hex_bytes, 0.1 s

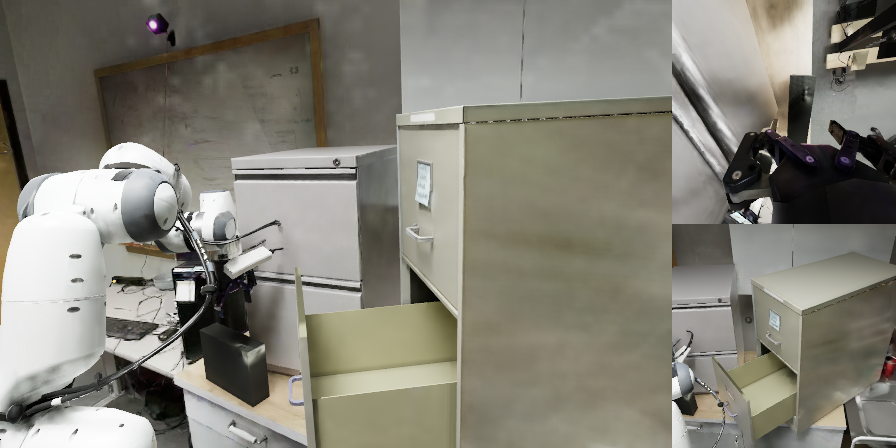R -310 484 1093, 2 99 11, -64 10 -77, 87. Camera 750, -1 23 97, 100 6 0

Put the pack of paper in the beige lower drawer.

7B680A89B8007D480201A
